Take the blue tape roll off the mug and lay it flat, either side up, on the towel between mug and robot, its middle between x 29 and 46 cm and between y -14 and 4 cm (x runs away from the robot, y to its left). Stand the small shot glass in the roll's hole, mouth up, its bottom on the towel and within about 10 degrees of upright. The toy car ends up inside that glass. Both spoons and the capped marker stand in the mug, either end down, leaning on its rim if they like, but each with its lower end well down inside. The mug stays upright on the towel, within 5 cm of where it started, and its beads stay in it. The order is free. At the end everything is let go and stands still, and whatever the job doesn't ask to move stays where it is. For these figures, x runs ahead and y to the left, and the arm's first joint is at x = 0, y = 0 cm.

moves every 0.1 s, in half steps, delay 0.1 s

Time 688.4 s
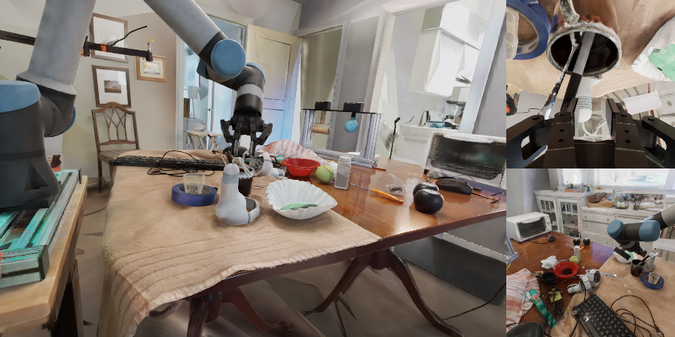C514 R494524396498567426600500497028

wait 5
R500490506
R501480513
R501472519500500500506
R501472519500500500506
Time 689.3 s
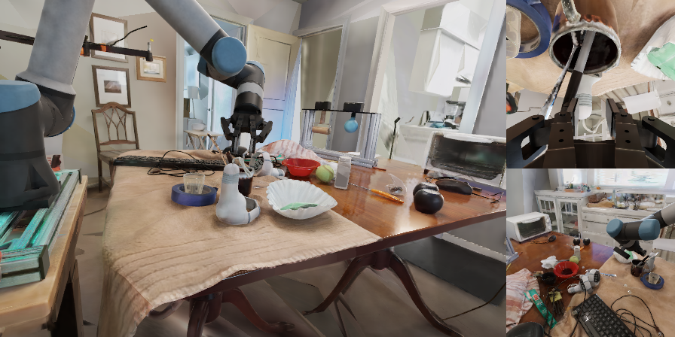C514 R494522398498567426600500497028

R502470521500500500506
R501470519
R502476516
R502476514
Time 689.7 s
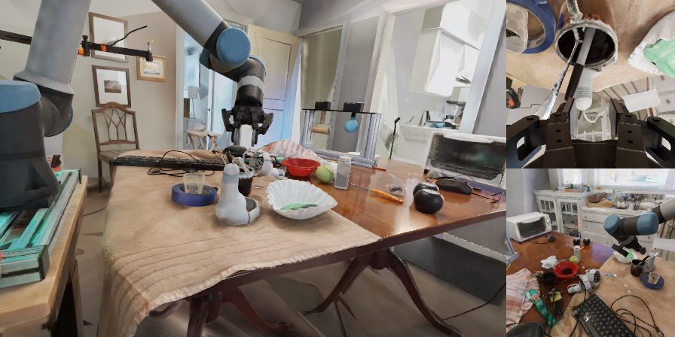C514 R494518401498567425600501497034

R502474516
R501480513
R500490506
hold
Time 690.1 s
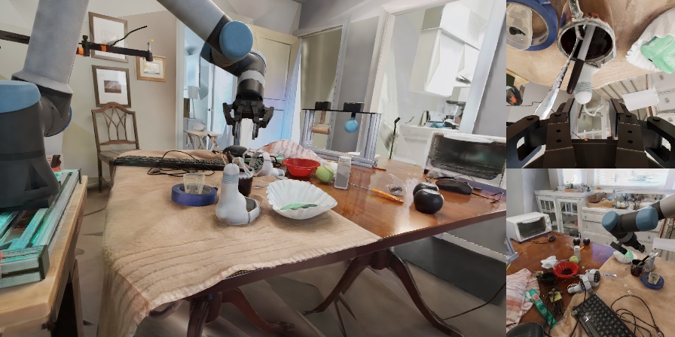C514 R494514403498567425600501497034

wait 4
R502508504503504497500
R501528513513514490500
R503558529527528482500
R506582545541542474500
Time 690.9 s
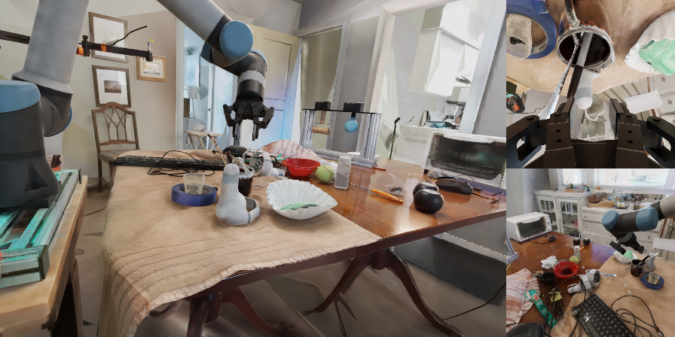C514 R494517405497571429600496492034

R512598560551552471500
R519602572554558469500
R527596582557560470500
R533582586558560474500
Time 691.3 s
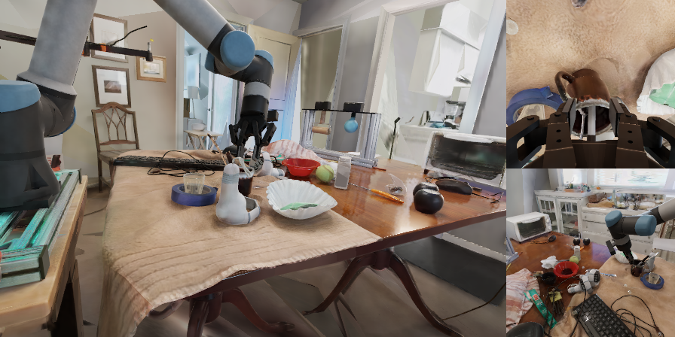C514 R498533417494590458589486457034

R536566583556556479500
R534550573550548484500
R527534556537536489500
R516522534524522495500
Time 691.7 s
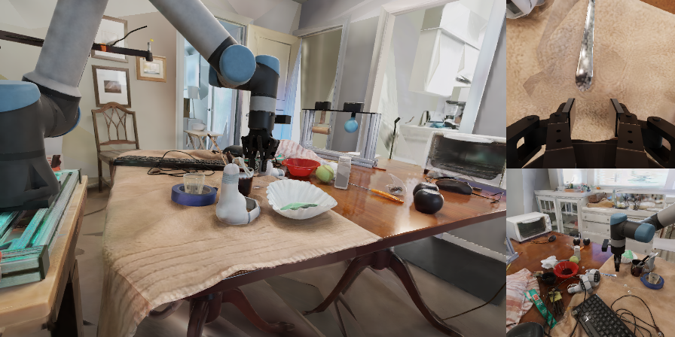C514 R505543432499600492568495427034

R505514513511510500500
R498510501
R494508496
R494508496
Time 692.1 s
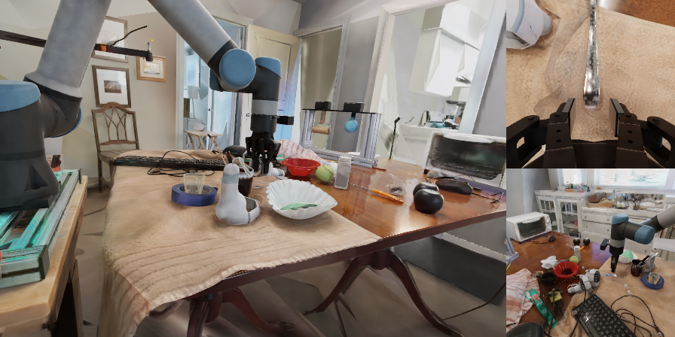C514 R506544436501600500563500422034

R497508497
R499504498
hold
hold
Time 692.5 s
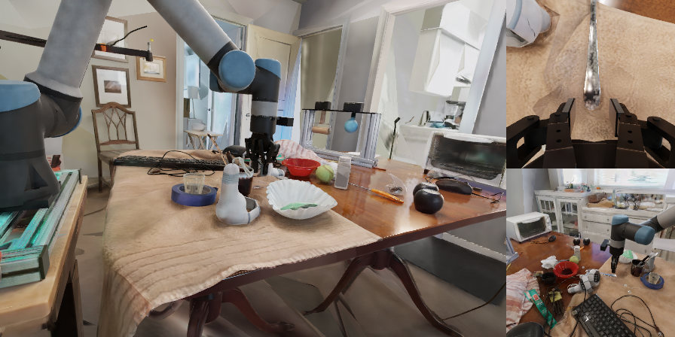C514 R506545435500600500563500422034

hold
R500508500503500503500
R500516500507500506500
R500526500507500506500
R500530500507500506500
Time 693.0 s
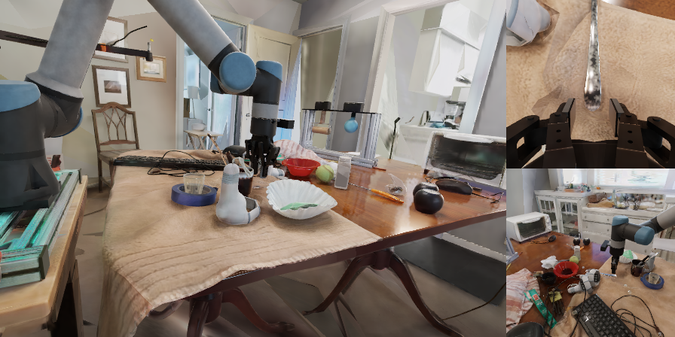C514 R506547435498600502562503422034

R503532501506500504500
R502528499506500504500
R503528501
R500530500
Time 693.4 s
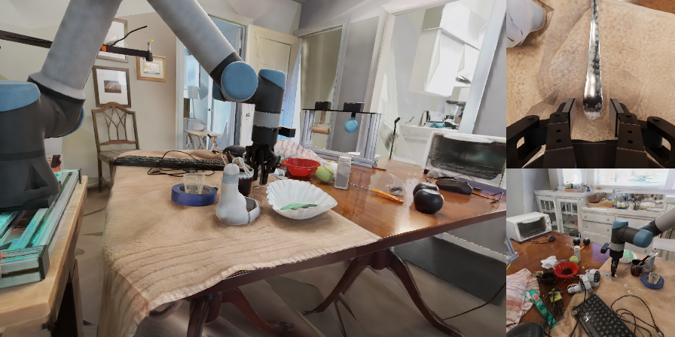C514 R506552435495600506562508422034

R498524501
R498514501
R498506501
R498504501
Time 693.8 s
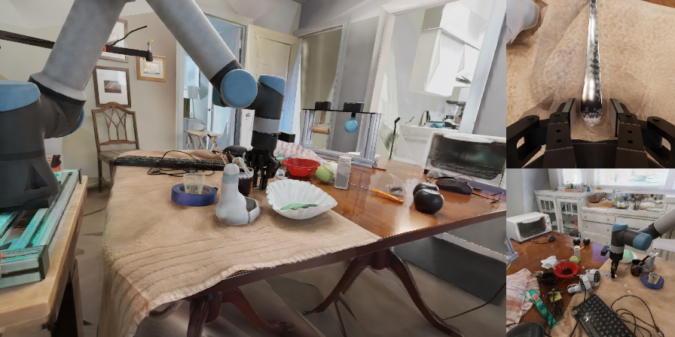C514 R506555435495600506562508422034

R498502501501500502466
R498502501501500502466
R498502501501500502468
R500498500500500500480
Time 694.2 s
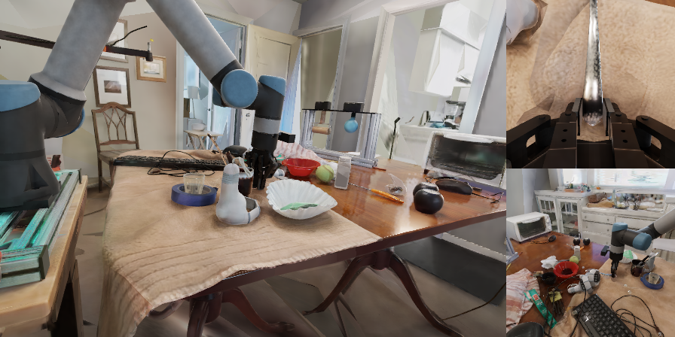C514 R506555435494600507562509422020

R500500500500498500480
R500500500500498500480
hold
hold
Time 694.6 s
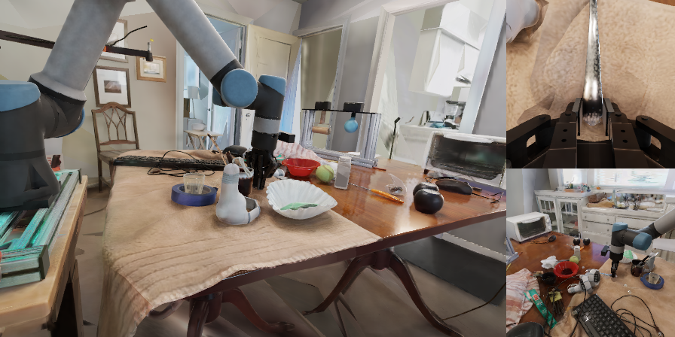C514 R506555435494600507562509422020

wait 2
R500492500
R500484500
R503474501
R503468501
R504464500
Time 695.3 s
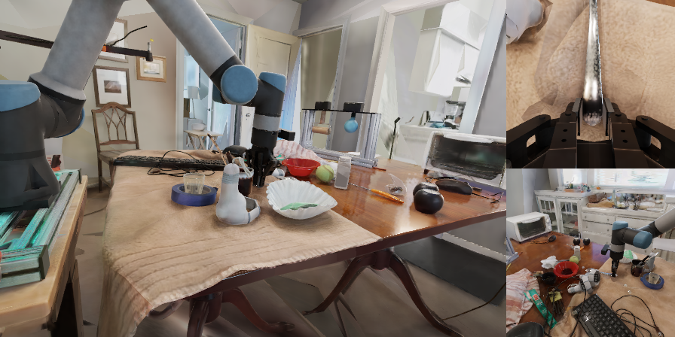C514 R505553435494600507562509422020

R503462501
R504466500
R504466500
R504466500
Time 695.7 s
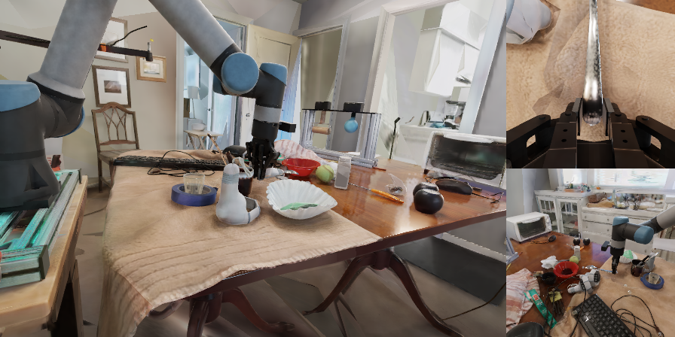C514 R505547435494600507562509422020

R504462500
R503462501
R504462500
R504462500
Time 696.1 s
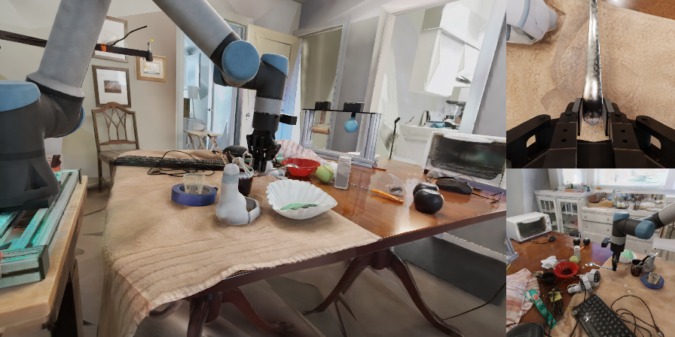C514 R505541435494600507562509422020

R504466500
R503466501
R503466501
R504466500
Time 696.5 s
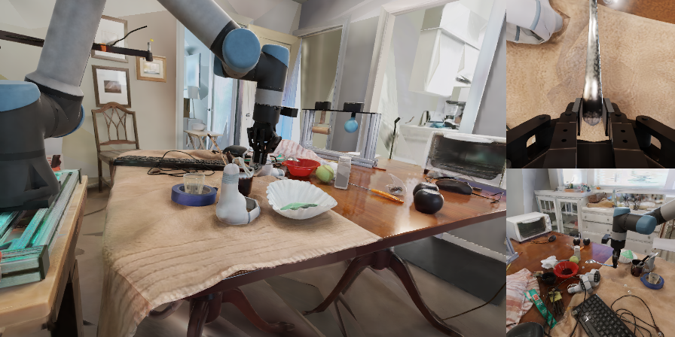C514 R505536435494600507562509422020

R504478500
R504488500
R503494501
R503496501
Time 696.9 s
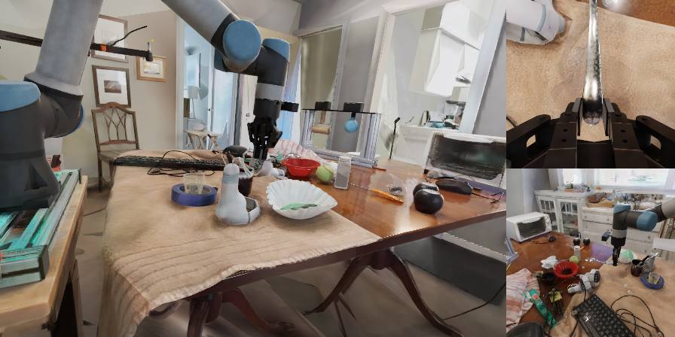C514 R505533435494600507562509422020

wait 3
R500498500
R498498494497502503490
R494496485493504509490
R490496476489506515490
